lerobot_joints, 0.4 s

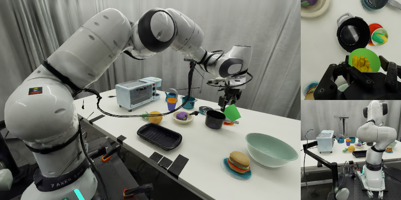R joints -1 48 -16 -70 22 126 82, 788 -149 152, 19 6 -98, 95 -26 17, 77. Camera 28 -379 468, 58 73 -37, 78 -62 0
{"j1.pos": -1.2, "j2.pos": 48.3, "j3.pos": -16.1, "j4.pos": -69.9, "j5.pos": 21.6, "j6.pos": 126.3, "j7.pos": 82.5, "grip.pos": 88}

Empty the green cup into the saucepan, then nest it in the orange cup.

{"j1.pos": -1.2, "j2.pos": 47.5, "j3.pos": -15.9, "j4.pos": -70.7, "j5.pos": 21.7, "j6.pos": 126.4, "j7.pos": 82.3, "grip.pos": 43}
